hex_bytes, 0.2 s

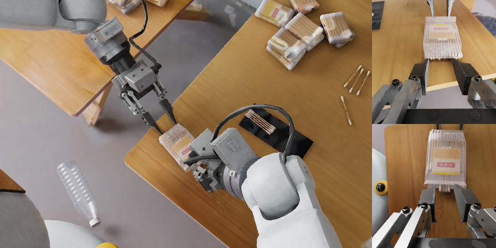R 25 953 311, -37 84 40, 73 0 68, 27. L -41 966 397, 56 49 -67, -77 0 -64, 36. Camera 974, 0 92 38, 100 0 0

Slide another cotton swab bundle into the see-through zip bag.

7FC8047FF7EB8AE802BA9800800800800800800A1E
